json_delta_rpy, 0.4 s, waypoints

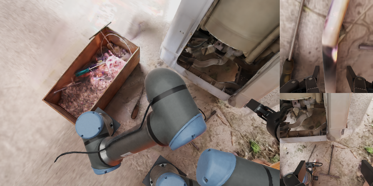R 377 -264 671, 47 2 -88, 0 -100 -2, 88. L 270 -109 64, -12 1 -99, -9 -100 0, 47. Camera 76 1 1232, 20 15 -97, 60 -80 0

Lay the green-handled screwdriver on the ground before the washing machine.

{"left": {"position": {"x": 79.5, "y": 100.4, "z": 60.0}, "rotation": {"roll": -1.4, "pitch": -7.9, "yaw": 0.0}}}
